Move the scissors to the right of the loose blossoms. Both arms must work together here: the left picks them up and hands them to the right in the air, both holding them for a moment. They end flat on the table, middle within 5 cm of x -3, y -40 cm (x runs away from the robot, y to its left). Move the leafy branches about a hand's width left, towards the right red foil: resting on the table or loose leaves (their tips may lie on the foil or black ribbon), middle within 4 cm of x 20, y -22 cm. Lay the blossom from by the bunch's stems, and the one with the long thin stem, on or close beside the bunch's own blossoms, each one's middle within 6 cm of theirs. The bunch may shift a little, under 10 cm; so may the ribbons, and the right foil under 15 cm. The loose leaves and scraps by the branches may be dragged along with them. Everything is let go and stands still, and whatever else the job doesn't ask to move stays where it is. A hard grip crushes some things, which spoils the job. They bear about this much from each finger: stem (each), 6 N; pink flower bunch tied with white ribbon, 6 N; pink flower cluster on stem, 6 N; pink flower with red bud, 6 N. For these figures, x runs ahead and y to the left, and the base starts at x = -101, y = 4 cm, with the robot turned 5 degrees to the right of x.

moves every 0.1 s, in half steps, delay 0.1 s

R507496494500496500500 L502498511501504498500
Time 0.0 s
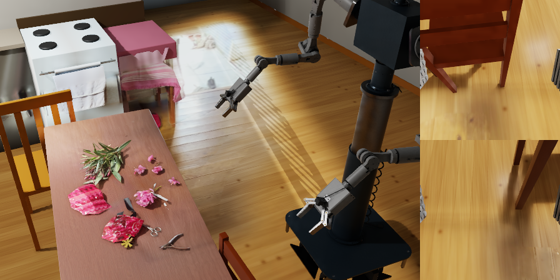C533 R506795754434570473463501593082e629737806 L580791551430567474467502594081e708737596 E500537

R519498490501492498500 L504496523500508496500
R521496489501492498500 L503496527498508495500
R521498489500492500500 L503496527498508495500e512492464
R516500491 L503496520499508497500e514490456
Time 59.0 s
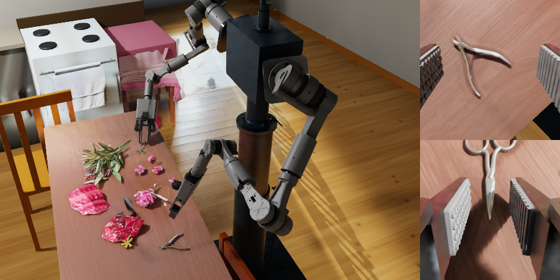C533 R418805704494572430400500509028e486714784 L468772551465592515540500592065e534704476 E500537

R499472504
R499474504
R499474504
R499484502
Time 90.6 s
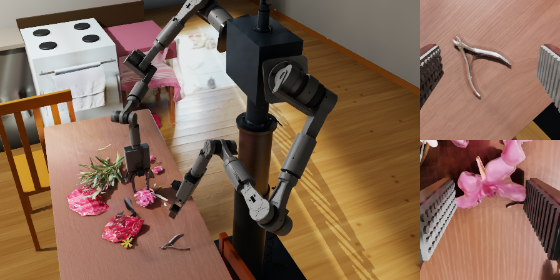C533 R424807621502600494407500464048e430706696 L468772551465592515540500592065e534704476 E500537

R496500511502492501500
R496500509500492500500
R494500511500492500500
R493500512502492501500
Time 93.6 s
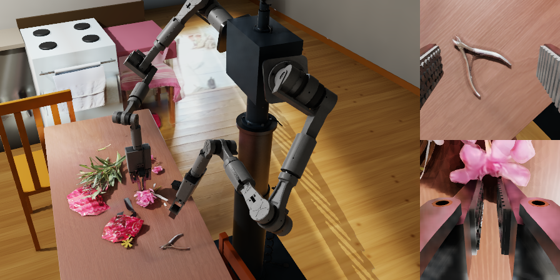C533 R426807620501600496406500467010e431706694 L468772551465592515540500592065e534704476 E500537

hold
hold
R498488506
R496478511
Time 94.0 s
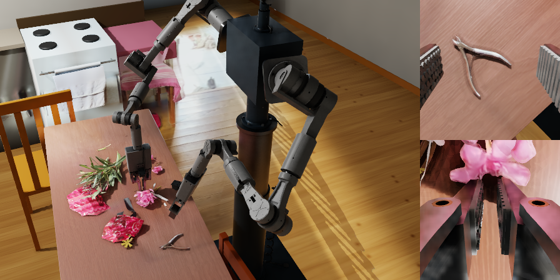C533 R427806620501600496406500467010e431705695 L468772551465592515540500592065e534704476 E500537

R493476512
R494484511
R499484508
R501478509497502501500
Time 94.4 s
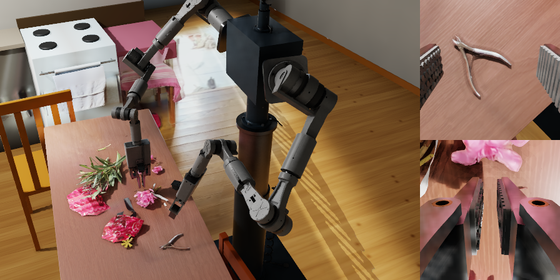C533 R426802622501600496406500467010e429704698 L468772551465592515540500592065e534704476 E500537

R498476510
R498474512499504502500
R498474510
R499480508
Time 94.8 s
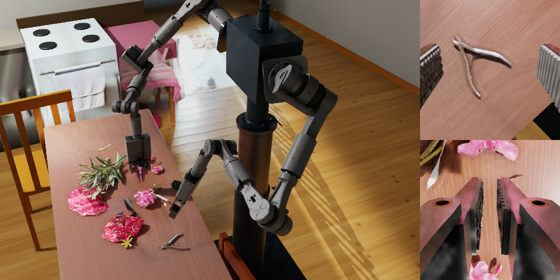C533 R426796624500600495405498469010e427704702 L468772551465592515540500592065e534704476 E500537

R500490511494516504506
R501494515488530508506
R502496522488532508508
R502498522489532511505
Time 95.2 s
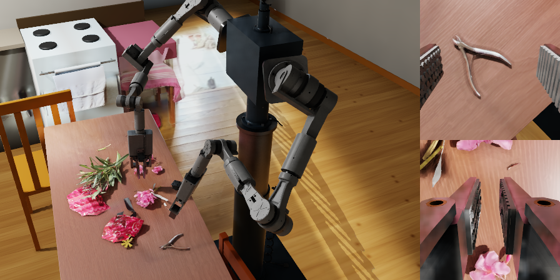C533 R426794627494599489401492488015e427706709 L468772551465592515540500592065e534704476 E500537

R504500523488532510507
R503500525488532508505
R504502529490532509507
R506502528488532508506e536536541
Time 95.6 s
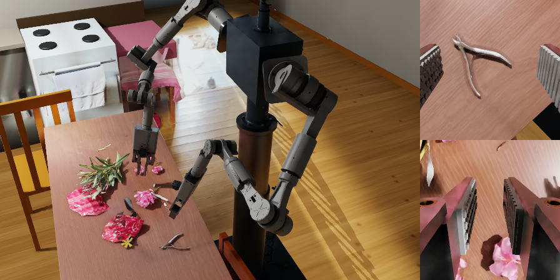C533 R426793632482597483402484514020e431711718 L468772551465592515540500592065e534704476 E500537

R506502528488532508508e540538541
R506502528488532508506
R507502526488532510507
R507502526488532510505
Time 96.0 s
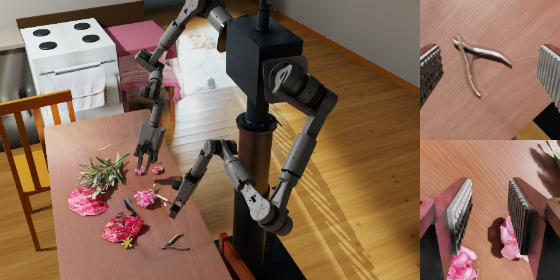C533 R425793638469593480411479541027e438718726 L468772551465592515540500592065e534704476 E500537

R506504528488532508507
R504502527490532509506
R507502526488532508508
R510502525488532508506
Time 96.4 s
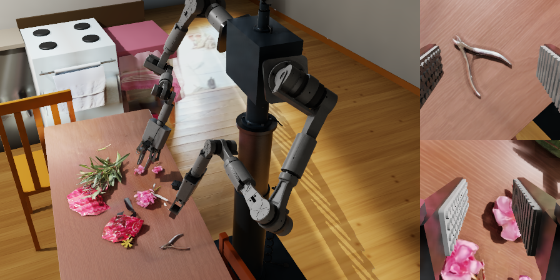C533 R425793644457588481426478564033e448724731 L468772551465592515540500592065e534704476 E500537

R508502529488532508507
R507502526488532508505e539518511
R507504526490532509507e536516505
R505502526488532510506
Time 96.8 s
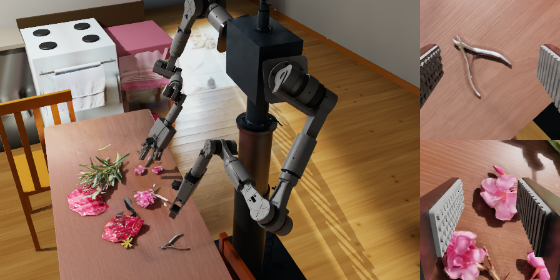C533 R425793650446583485447480582039e458729734 L468772551465592515540500592065e534704476 E500537

R507502526488532508508
R506502528488532508506
R507502526488532508507
R508504529490532509505
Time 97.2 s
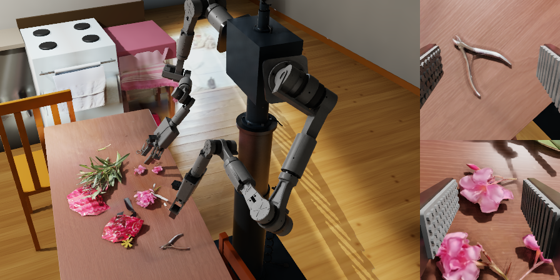C533 R426793656437578492471485594046e469733734 L468772551465592515540500592065e534704476 E500537

R508502524488532508507
R508504524488532508506e534508489
R507504526488532508508e529506485
R504504523488532508506
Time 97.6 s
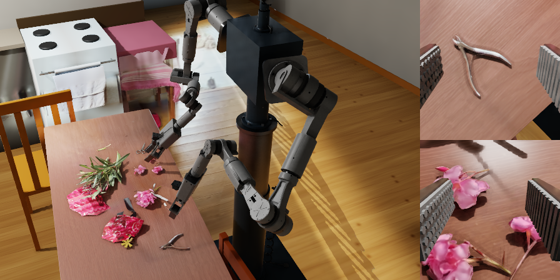C533 R427793662431572502496494600052e477735732 L468772551465592515540500592065e534704476 E500537

R504504512493518506500
R506504511497512503505
R504504519494516504505e502500494
R504506517494516504500e498500495
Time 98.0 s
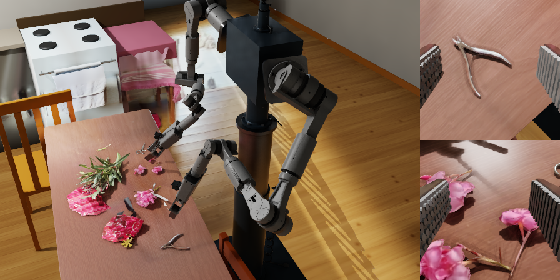C533 R428795666429570509511499599057e482736731 L468772551465592515540500592065e534704476 E500537

R500502511497512503500
R503504510
R502506511
R500506511
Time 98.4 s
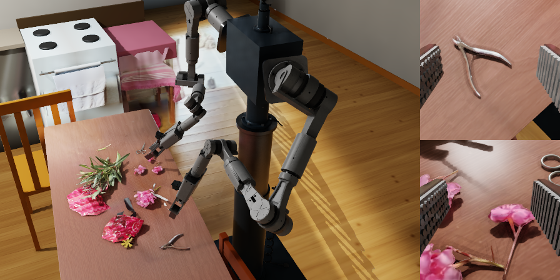C533 R428795668429569511516501599057e482736731 L468772551465592515540500592065e534704476 E500537

R500506511e479496509
R501504509e477496509
R499502508
R501504509
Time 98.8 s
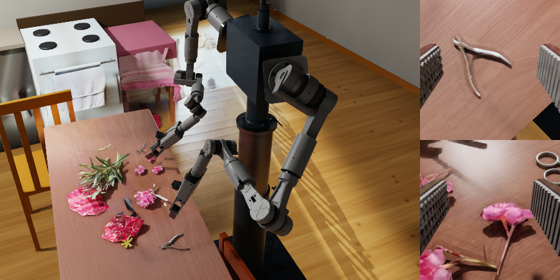C533 R428796670429569511517501599057e480735732 L468772551465592515540500592065e534704476 E500537

R500504506
R500504506
R502504507
R501504509e483496506
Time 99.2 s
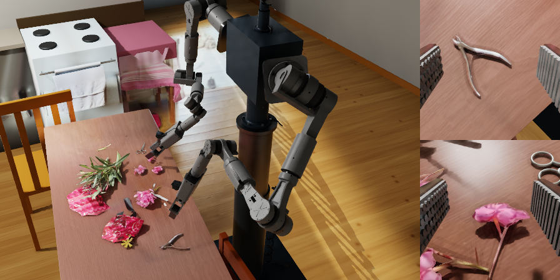C533 R428797672429569512517501599057e479735734 L468772551465592515540500592065e534704476 E500537

R501504509e481496505
R498502506
R500504506
R502504507
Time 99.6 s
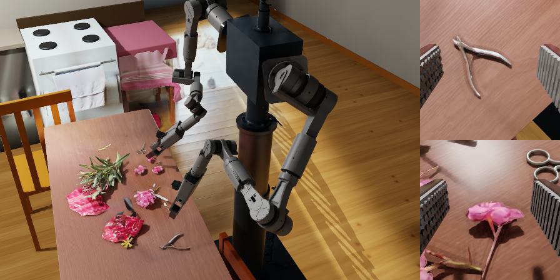C533 R428798673429569511517501599057e477735735 L468772551465592515540500592065e534704476 E500537

R502502505
hold
hold
hold
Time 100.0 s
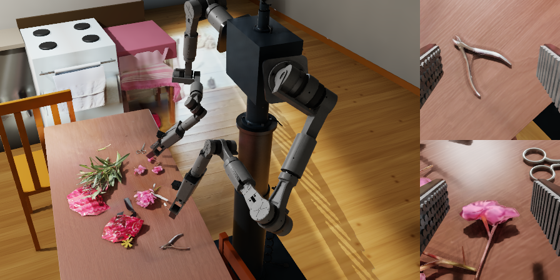C533 R429798674429569512517501599057e478735735 L468772551465592515540500592065e534704476 E500537

hold
R497512501
R496524500
R496520500
R496520500500498500500
R496522500
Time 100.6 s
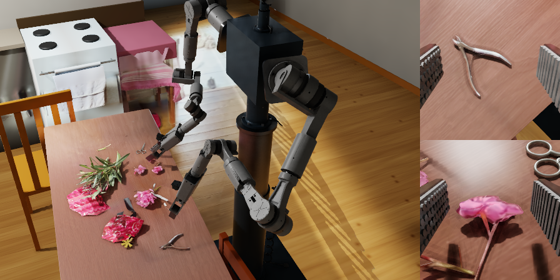C533 R428803673428569510516501599057e478735736 L468772551465592515540500592065e534704476 E500537

R497520501
R497510501500498500483
R500502500500498500482
R500500500500500500487
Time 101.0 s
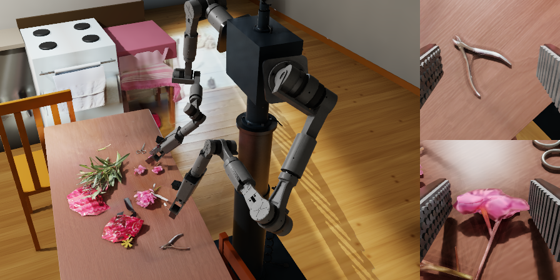C533 R427806674428569510515501599039e478735736 L468772551465592515540500592065e534704476 E500537

hold
hold
hold
R500488500
R500476500
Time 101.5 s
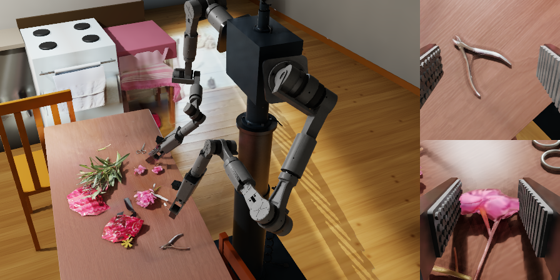C533 R427805674428569510515501599039e477734736 L468772551465592515540500592065e534704476 E500537

R500472500
R500480500
R499480497
R500474500
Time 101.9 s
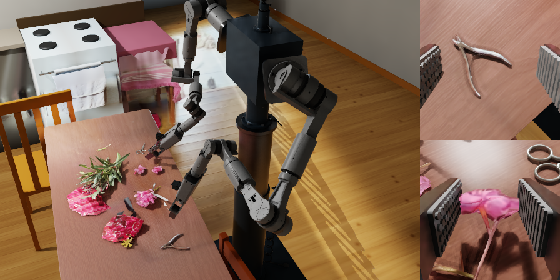C533 R427800674428569510515501599039e477734737 L468772551465592515540500592065e534704476 E500537

R500472500
R500482500
R499494497
Re491498495
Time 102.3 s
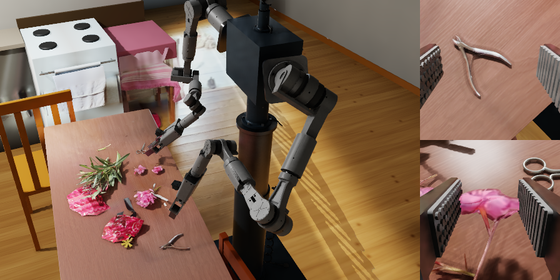C533 R427796674428569510515502599039e476734737 L468772551465592515540500592065e534704476 E500537

hold
hold
hold
hold
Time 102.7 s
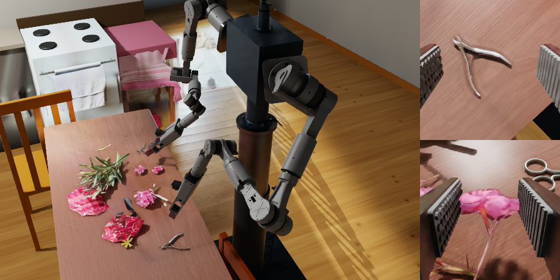C533 R427796674428569510515501599039e474734736 L468772551465592515540500592065e534704476 E500537

R502498488503492499500
R503496475505484498500
R501496481505488498500
R501498481505488498500
R502496473506482496500
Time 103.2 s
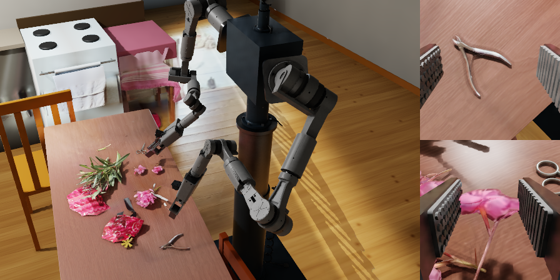C533 R428795670429570506505497600039e472733735 L468772551465592515540500592065e534704476 E500537

R502496473506482496500
R501496475503484497500
R501496475503484497500e465490491
R501496475505484498500e462490488
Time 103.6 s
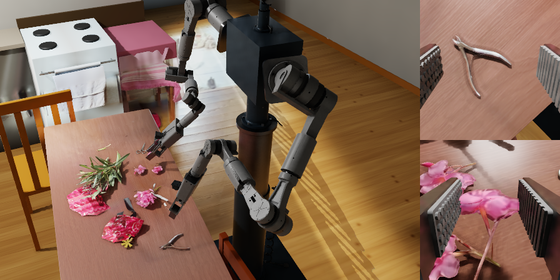C533 R429795663431573499491494599039e467732734 L468772551465592515540500592065e534704476 E500537

R501494470505482498500
R501496475506484496500
R501496475506484496500
R500494472505482498500
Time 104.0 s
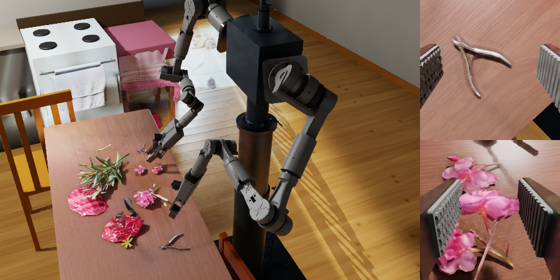C533 R429794658434575494479489597039e461730732 L468772551465592515540500592065e534704476 E500537

R500494472505482498500
R501496475503484497500
R500496477503484497500e464486486
R501496475506484496500e461484483
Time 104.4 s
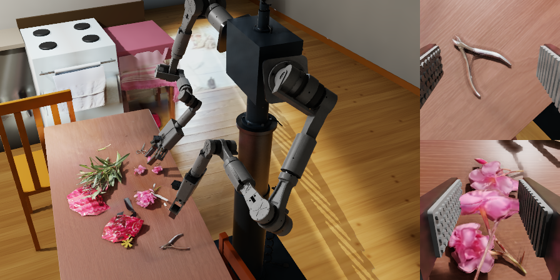C533 R430793652437577487466487593039e456728730 L468772551465592515540500592065e534704476 E500537

R498494471506482496500
R501494475505484498500
R500494477505484498500
R502496473506482496500
